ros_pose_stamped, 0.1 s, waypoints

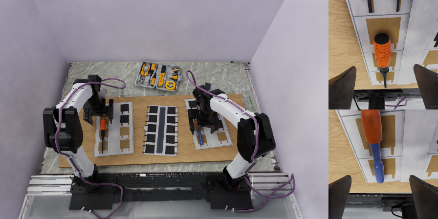R 237 -200 67, 1 0 -100, 4 -100 0, 88. L 290 297 73, 0 -1 -100, 10 -100 1, 88. Camera -164 10 964, 50 -2 -86, -1 -100 2
right_pose: {position: {x: 0.2369, y: -0.2003, z: 0.0667}, orientation: {x: 1.000, y: 0.019, z: 0.005, w: 0.001}}
right_gripper: {position: 0.0884}
left_pose: {position: {x: 0.2899, y: 0.2970, z: 0.0731}, orientation: {x: 0.999, y: 0.050, z: 0.002, w: 0.004}}
left_gripper: {position: 0.0884}

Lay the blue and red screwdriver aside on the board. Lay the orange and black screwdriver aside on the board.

right_pose: {position: {x: 0.2277, y: -0.1991, z: 0.0604}, orientation: {x: 0.999, y: 0.045, z: -0.013, w: 0.005}}
left_pose: {position: {x: 0.2823, y: 0.2949, z: 0.0667}, orientation: {x: 0.998, y: 0.064, z: -0.018, w: -0.002}}
